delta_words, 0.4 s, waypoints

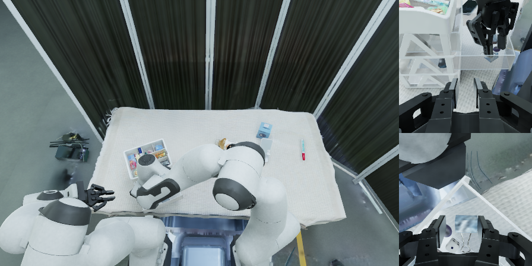R -266 1135 361, -12 97 -21, -88 0 48, 39. L -444 1062 366, 76 57 31, 38 0 -93, 20. Camera 1243, -1 83 56, 100 2 0

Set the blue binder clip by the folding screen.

R left 7 down 11 near 3 tipaway 0 open 1 L right 0 tipaway 0
